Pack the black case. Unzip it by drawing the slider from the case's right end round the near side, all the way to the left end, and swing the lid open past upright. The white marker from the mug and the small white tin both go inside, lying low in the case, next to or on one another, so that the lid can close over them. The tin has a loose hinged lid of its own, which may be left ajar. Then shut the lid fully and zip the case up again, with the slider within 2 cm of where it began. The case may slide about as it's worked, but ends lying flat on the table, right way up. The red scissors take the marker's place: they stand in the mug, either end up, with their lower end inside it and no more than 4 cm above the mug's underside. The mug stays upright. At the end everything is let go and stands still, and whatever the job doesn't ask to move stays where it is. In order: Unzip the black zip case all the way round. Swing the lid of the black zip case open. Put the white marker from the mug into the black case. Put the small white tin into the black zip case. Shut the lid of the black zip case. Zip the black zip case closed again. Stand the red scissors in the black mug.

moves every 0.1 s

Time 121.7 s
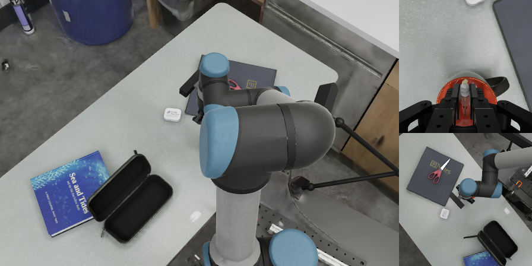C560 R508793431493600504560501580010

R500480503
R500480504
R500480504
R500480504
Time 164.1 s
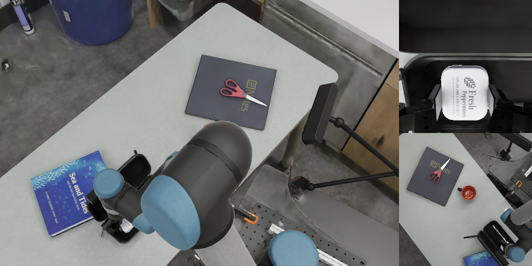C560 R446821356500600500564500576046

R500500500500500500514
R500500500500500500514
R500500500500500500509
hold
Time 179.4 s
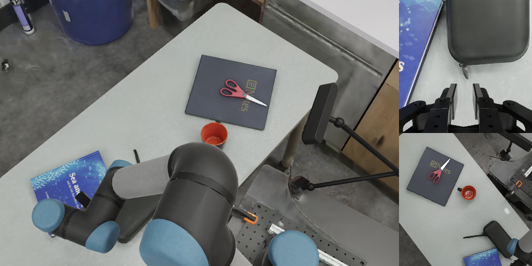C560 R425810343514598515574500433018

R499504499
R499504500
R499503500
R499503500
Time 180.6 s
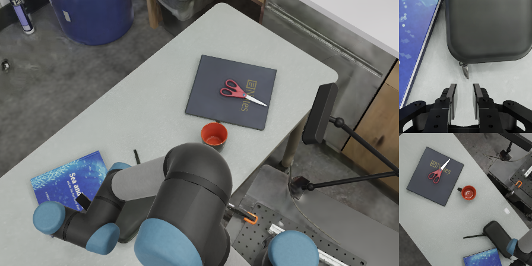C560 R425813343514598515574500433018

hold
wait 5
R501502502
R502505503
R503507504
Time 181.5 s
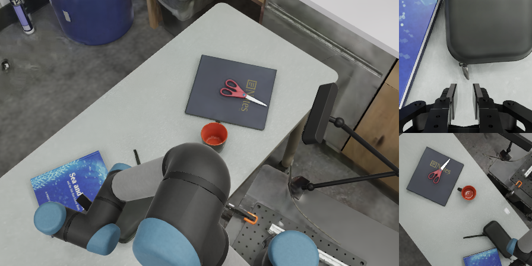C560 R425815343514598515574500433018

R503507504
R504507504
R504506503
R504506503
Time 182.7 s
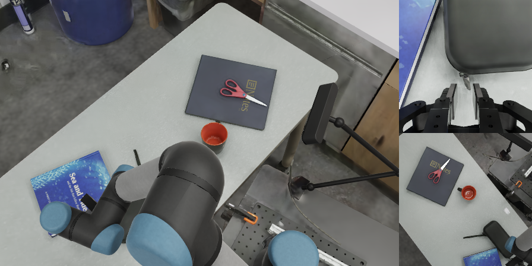C560 R427819345513598516574500433018

R503503502
R503503502
R503503502
R503503502
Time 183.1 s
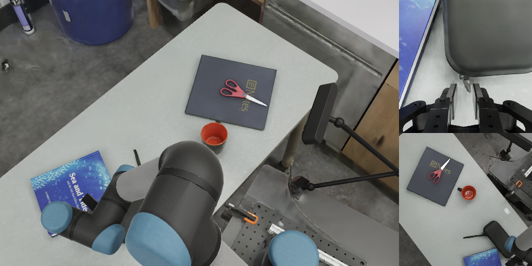C560 R427820346513598516574500433018

R503503501
R503503502
R503503502
R503503502
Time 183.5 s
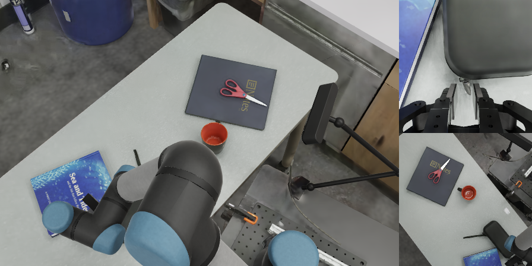C560 R427821346513598516574500433018

R502502501
R502501501
hold
hold
hold
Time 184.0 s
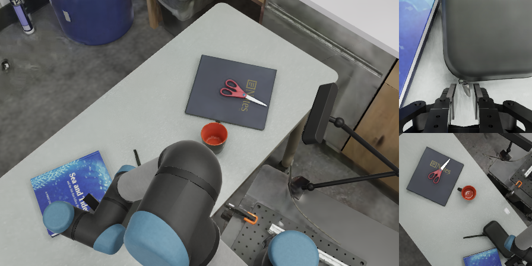C560 R428821346514598515574500433018

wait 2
R500499499495500504500
R500499499491500508500
R500498499492500507500
R500498500497500503500
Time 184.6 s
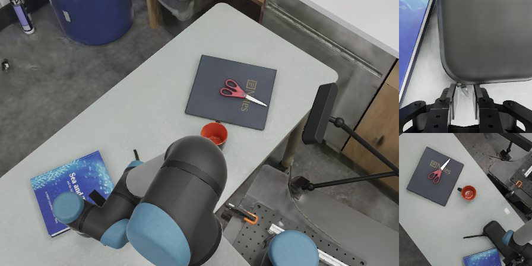C560 R428822346508599507574499433018

R499498500
R498498500
R498498500500500501482
R498498500500500501482
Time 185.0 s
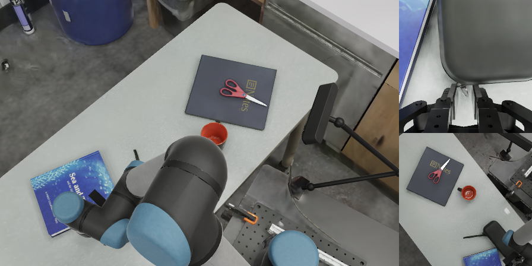C560 R428821346508599508574499433017

R498498500500500501484
R499499500500500500493
R499499500500500500493
R499499500500500500493
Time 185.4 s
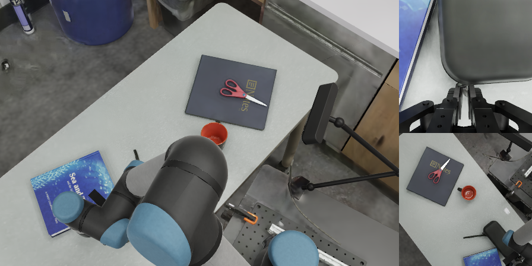C560 R428821346507599507574500433007

hold
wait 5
R501499498499501501493
R503499497498502502493
R505499495497504503493
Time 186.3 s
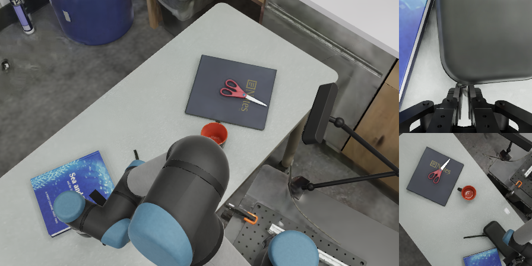C560 R428821345506600506573500432007

R507500495497505503493
R506500496497504503493
R506500497497503503493
R506500497498503502493
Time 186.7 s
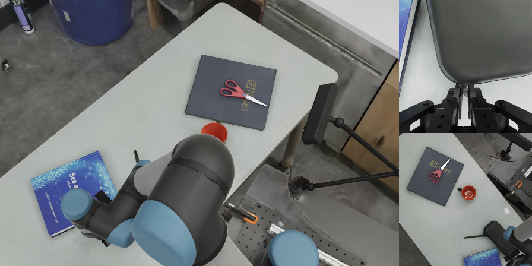C560 R430820344502600502570500428007

R507501496498504502493
R507501497498503502493
R505501498498502501493
R505501498499502500493
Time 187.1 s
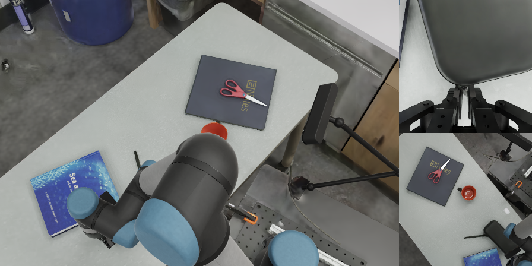C560 R431820343500600500567500426007

R505501498
R505501498500502500493
R505501498500502500493
R504501498
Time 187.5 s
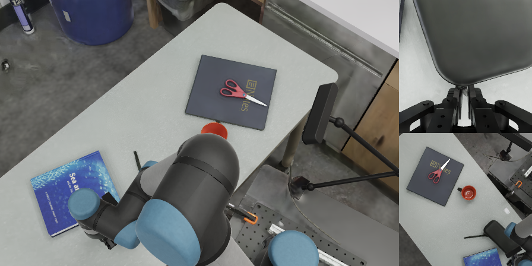C560 R432820342500600500566500425007

R504501498500502500493
R504501498
R504501498
R504501498500501499493
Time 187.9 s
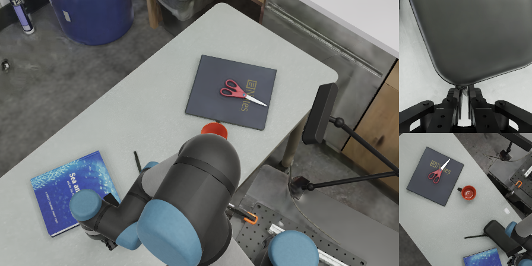C560 R433820342500600500564500424007

R504501498500502499493
R504501498
R504501498500502500493
R504501498
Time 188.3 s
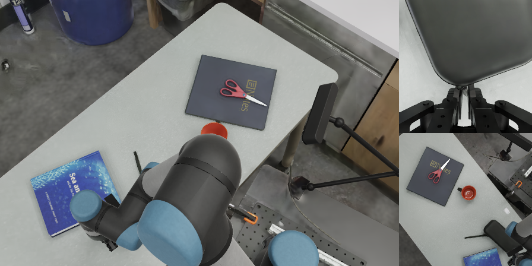C560 R434820341500600500563500422007

R504501497
R504501498500501500493
R504501498
R503501499
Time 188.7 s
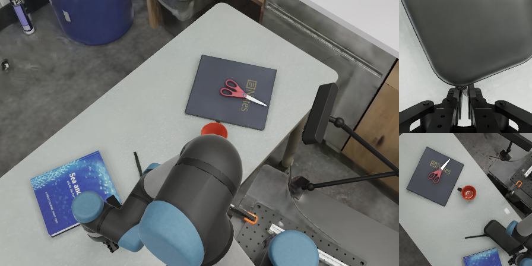C560 R435820340500600500562500421007

R502501499
R502501499
R502501499
R501501500
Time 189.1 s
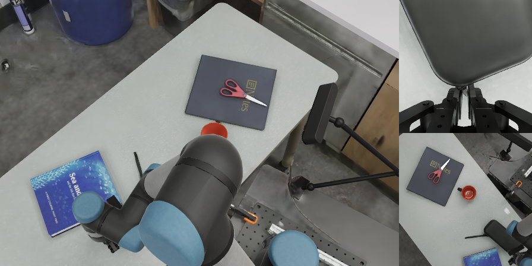C560 R435820340500600500562500421007

hold
hold
R500501500500501500514
R500501500500501500508
R500501500500501500508
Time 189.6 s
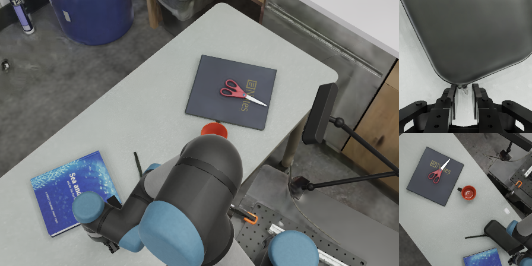C560 R435820340499600500561501421016

hold
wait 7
R500500498
R499500497
R499500497
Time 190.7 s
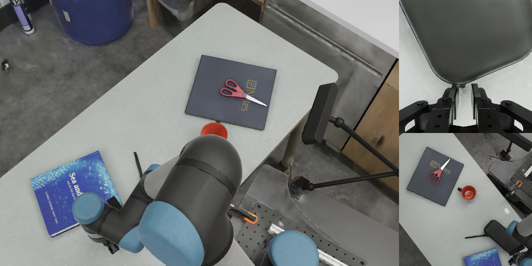C560 R435820340500600500561500421015

hold
R500500500500499500485
R500500500500499500485
R500500500500500500487
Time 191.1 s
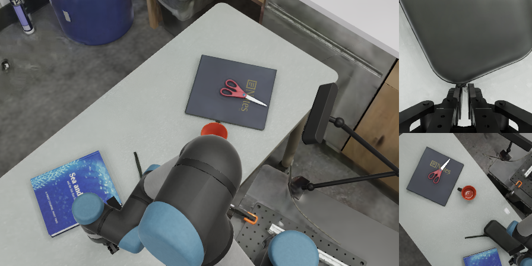C560 R435820339500600500561500421007

R500500500500500500493
R500500500500500500493
R500500500500500500493
hold
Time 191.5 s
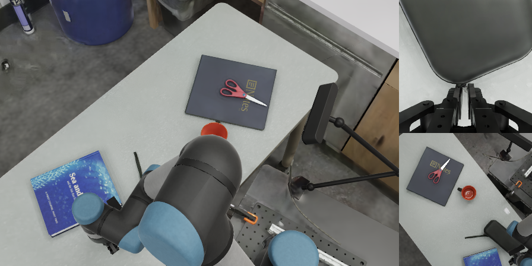C560 R435820339500600500561500421007

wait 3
R500500500500499500493
R501501499500498500493
R505501496500494500493
R509501493500492500493
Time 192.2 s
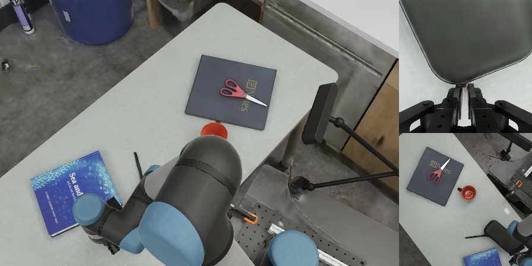C560 R436821339499600500564501423007

R513500491500487499493
R514500491500484499493
R514500491500485500493
R514500492499488500493
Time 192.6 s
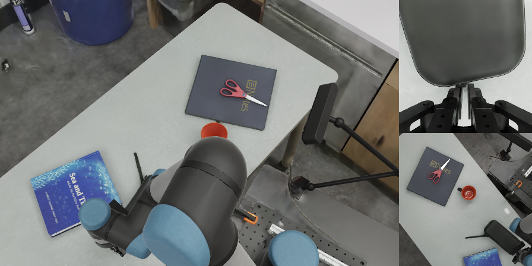C560 R440821336500600500577501436007

R513499492499494500493
R513499493
R513500492
R513500493
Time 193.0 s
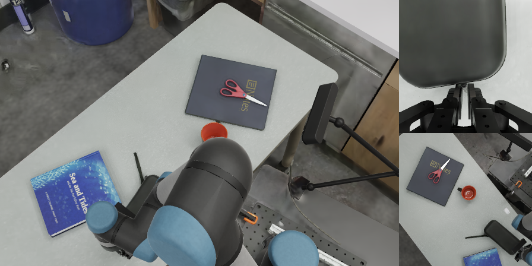C560 R444821333500600500579500439007

R512500493
R513499493
R513500493500492500493
R514500493500485500493
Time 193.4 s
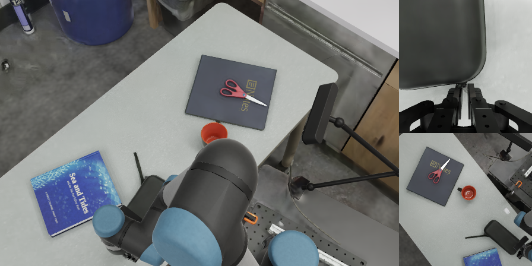C560 R448821331499600500582500443007

R512500495500479500493
R512499497500479499493
R510499498500479499493
R510500499500479500493
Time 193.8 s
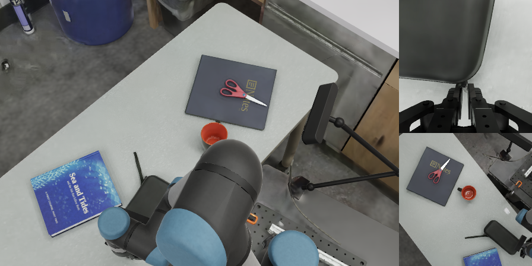C560 R452821330500600500594500467007

R510500499500479500493
R511500500500479500493
R511499501500479500493
R511500501500479500494
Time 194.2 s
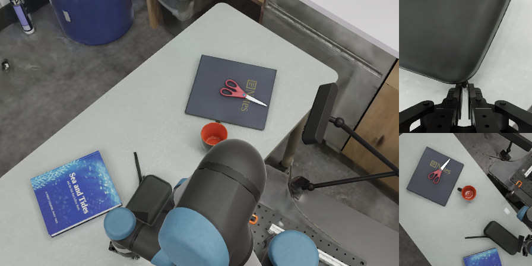C560 R455821330500600500600500493007

R510499502500479500494
R510500503500479500494
R510499504500479500494
R509500504500479500494
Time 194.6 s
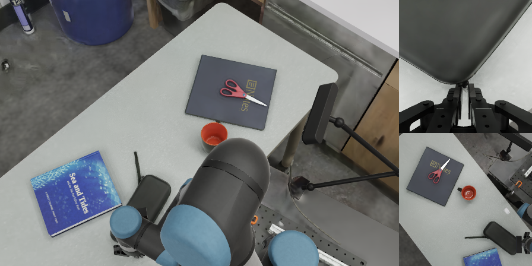C560 R459821331500600500598500520007

R508499504500479500494
R507499505500479500494
R507499505500479500493
R506499505500480500493
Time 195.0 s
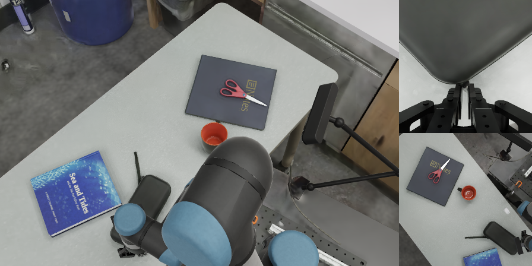C560 R461821333500600500589500546007

R504499503500487500493
R504499503500488500493
R504499504500488500493
R504499504500486500493
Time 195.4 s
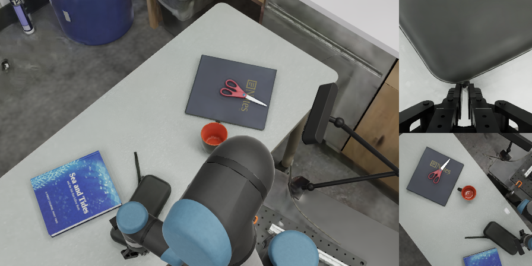C560 R462821334500600500580500560007

R503499504500488500493
R503499504500489500493
R503499504500489500493
R502499504500490500493
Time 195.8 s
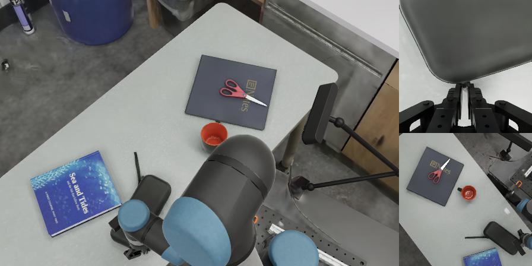C560 R463821335500600499570500571007

R502499503500493500493
R502499503501495500493
R502498503501496501493
R502498504500496501493
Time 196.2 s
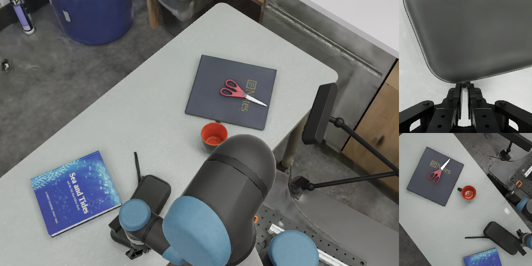C560 R464821336500600500565500576007

R502499503500497500494
R501499503500497500494
R501499503500497500494
R501499503500496500494
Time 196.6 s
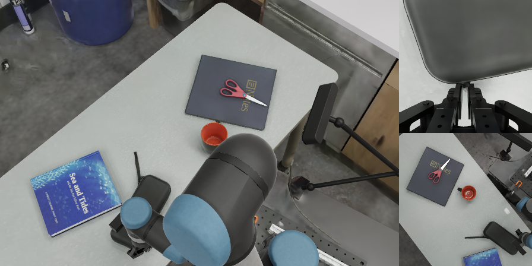C560 R464821337500600500562500579007

R502499503500496500494
R501499503500496500494
R501499503
hold
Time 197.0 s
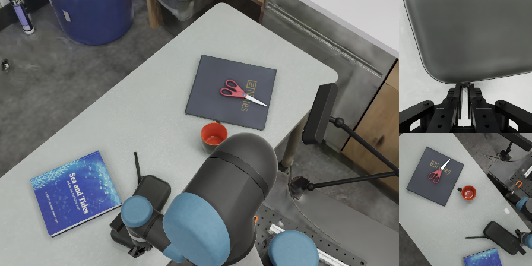C560 R465821337500600499558500581007

hold
hold
hold
hold
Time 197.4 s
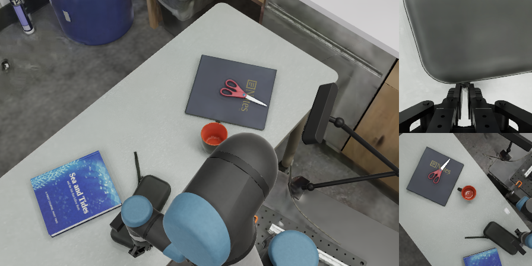C560 R465821337500600500558500581007

hold
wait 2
R501500502
R502500505500499500494
R504500509500497500494
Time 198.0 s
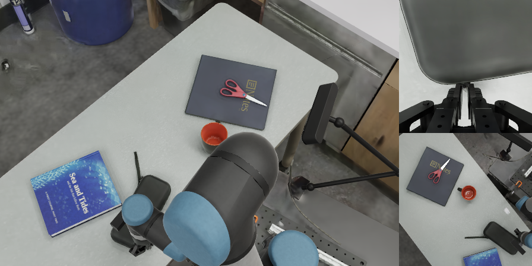C560 R465821339500600499558500582007

R506500512500496500494
R507500514501496500494
R507500515501496500494
R507500514500497500494
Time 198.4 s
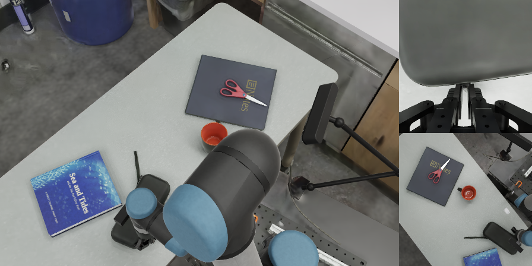C560 R468821343500600500554500584007

R507500514
R505500509
R504500508
R504500508
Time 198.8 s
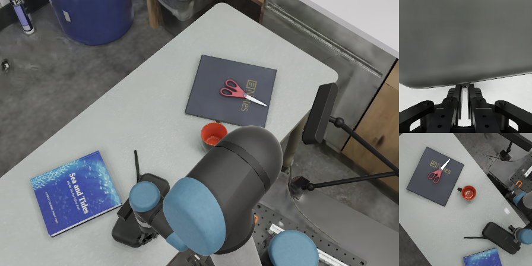C560 R469821347500600499553500585007

R505500509
R505500508
R504500507
R504500507
